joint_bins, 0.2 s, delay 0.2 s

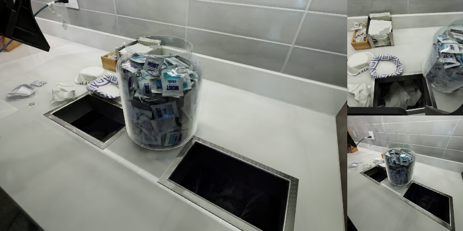R joints -13 80 96 -54 -7 -7, 349 -65 260, 80 -6 -60, -6 -100 2, 67. Camera 169 -568 406, 64 45 -62, 58 -81 2

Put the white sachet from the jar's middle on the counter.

100 149 148 135 100 117 234
